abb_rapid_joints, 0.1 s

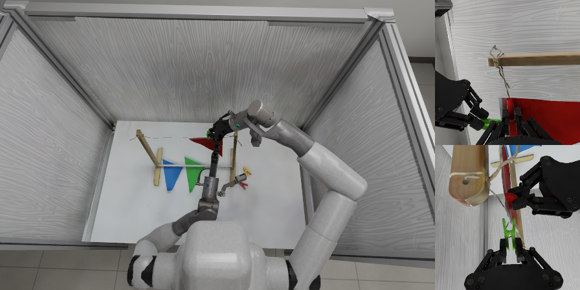R joints 114 27 -93 -77 -105 -52 -48, 471 49 485, 11 63 -77, -98 18 0, 13. L joints -12 16 53 -122 99 48 -24, 457 23 427, 96 -12 26, 26 -3 -97, 8. Camera 64 11 1317, 40 1 -92, 3 -100 0
T_ROB_R: MoveAbsJ [114.5,26.7,-93.4,-77.1,-104.6,-51.6,-48.3], vmax, fine, tool0;
T_ROB_R: g_MoveTo 12.8;
T_ROB_L: MoveAbsJ [-11.7,16.3,53.1,-121.8,99.0,48.0,-23.5], vmax, fine, tool0;
T_ROB_L: g_MoveTo 8.4;

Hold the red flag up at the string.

T_ROB_R: MoveAbsJ [114.1,27.0,-93.3,-77.6,-104.4,-51.5,-47.8], vmax, fine, tool0;
T_ROB_R: g_MoveTo 0.5;
T_ROB_L: MoveAbsJ [-11.7,16.2,53.1,-121.8,99.1,48.0,-23.5], vmax, fine, tool0;
T_ROB_L: g_MoveTo 0.0;
